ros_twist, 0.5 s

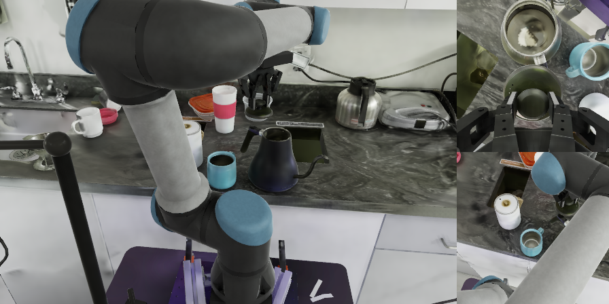R 397 -14 218, 0 0 -100, -57 82 0, 35. Camera -526 -22 635, 84 9 -54, 10 -99 0

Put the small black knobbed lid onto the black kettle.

twist: {linear: {x: -0.013, y: -0.011, z: -0.003}, angular: {x: 0.00, y: 0.00, z: 0.00}}
gripper: {position: 0.000}
